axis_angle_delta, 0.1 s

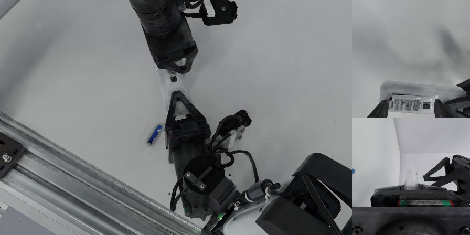R 212 84 101, 76 65 0, 1 -1 100, 22. L 269 117 147, 18 -20 -96, -70 -71 1, 52. Camera -101 -81 703, 42 23 -88, 49 -87 1

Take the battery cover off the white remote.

right position: 0.0 0.0 -0.5; rotation: -0.98 0.20 -0.06 1.4; gripper: 0.0
left position: 0.2 2.0 1.0; rotation: 0.57 0.51 0.65 17.1; gripper: 4.2
